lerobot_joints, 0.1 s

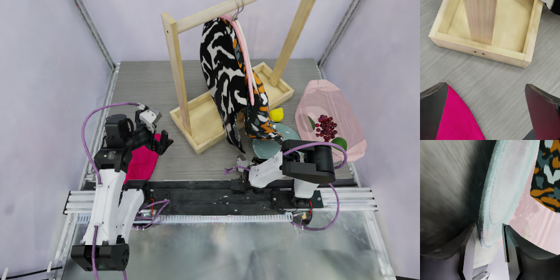R joints 81 99 30 -47 59 29, 149 -226 23, 82 -35 -46, 44 -15 89, 30. L joints 0 34 38 -38 37 21, 205 214 194, 67 -60 -44, -67 -75 0, 86. Camera -193 33 902, 46 1 -89, 0 -100 -1
{"right_j1.pos": 81.1, "right_j2.pos": 99.4, "right_j3.pos": 30.2, "right_j4.pos": -47.3, "right_j5.pos": 59.4, "right_j6.pos": 28.5, "right_grip.pos": 35, "left_j1.pos": 0.4, "left_j2.pos": 33.8, "left_j3.pos": 38.4, "left_j4.pos": -37.7, "left_j5.pos": 36.8, "left_j6.pos": 21.5, "left_grip.pos": 100}

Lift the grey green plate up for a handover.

{"right_j1.pos": 80.6, "right_j2.pos": 98.1, "right_j3.pos": 28.7, "right_j4.pos": -44.7, "right_j5.pos": 60.1, "right_j6.pos": 26.7, "right_grip.pos": 34, "left_j1.pos": 0.4, "left_j2.pos": 33.8, "left_j3.pos": 38.4, "left_j4.pos": -37.7, "left_j5.pos": 36.8, "left_j6.pos": 21.5, "left_grip.pos": 100}
